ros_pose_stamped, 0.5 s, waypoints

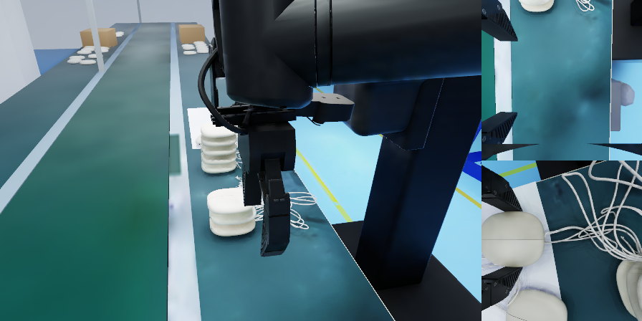R 210 -312 19, -2 0 -100, 96 -26 -2, 88. L 340 390 175, 1 3 -100, 1 100 3, 108. Camera 438 744 492, -17 -87 -47, -98 19 1
right_pose: {position: {x: 0.2103, y: -0.3122, z: 0.0186}, orientation: {x: -0.795, y: -0.607, z: 0.006, w: 0.007}}
right_gripper: {position: 0.0885}
left_pose: {position: {x: 0.3404, y: 0.3904, z: 0.1749}, orientation: {x: 0.006, y: 1.000, z: 0.016, w: 0.004}}
left_gripper: {position: 0.1078}

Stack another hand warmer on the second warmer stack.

right_pose: {position: {x: 0.2350, y: -0.2508, z: 0.1187}, orientation: {x: -0.716, y: -0.698, z: -0.002, w: 0.002}}
right_gripper: {position: 0.0739}
left_pose: {position: {x: 0.3407, y: 0.3901, z: 0.1752}, orientation: {x: 0.006, y: 1.000, z: 0.016, w: 0.005}}
left_gripper: {position: 0.1075}
